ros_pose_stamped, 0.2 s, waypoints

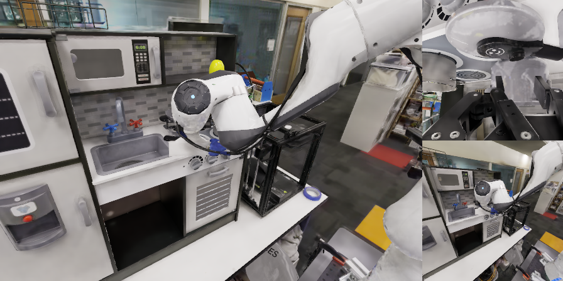R 648 149 598, 67 -43 -60, 53 85 -1, 40. Camera 94 530 931, 66 -58 -49, -64 -77 5
pose: {position: {x: 0.6479, y: 0.1491, z: 0.5983}, orientation: {x: 0.248, y: 0.860, z: -0.127, w: 0.427}}
gripper: {position: 0.0402}

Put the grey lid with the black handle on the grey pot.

pose: {position: {x: 0.6610, y: 0.1437, z: 0.5761}, orientation: {x: 0.236, y: 0.834, z: -0.138, w: 0.480}}
gripper: {position: 0.0404}
